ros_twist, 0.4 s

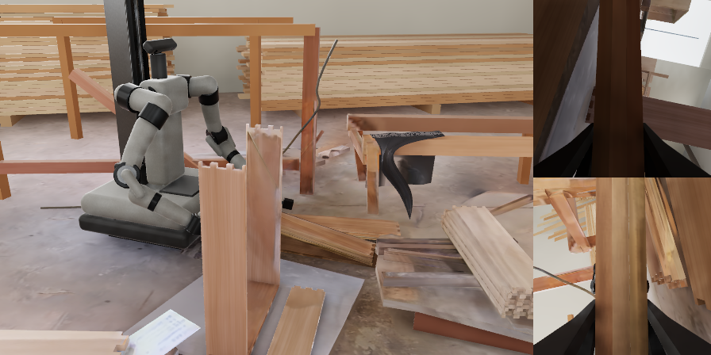R 377 -57 130, 46 88 -11, -21 -2 -98, 36. L 452 48 112, 67 -73 -14, 21 1 98, 36. Camera 1016 -1583 901, -33 88 -34, 94 35 0

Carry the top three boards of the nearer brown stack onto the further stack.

right_twist: {linear: {x: -0.010, y: 0.014, z: 0.042}, angular: {x: 0.01, y: -0.08, z: -0.03}}
right_gripper: {position: 0.000}
left_twist: {linear: {x: -0.007, y: 0.010, z: 0.046}, angular: {x: 0.00, y: -0.08, z: -0.04}}
left_gripper: {position: 0.000}
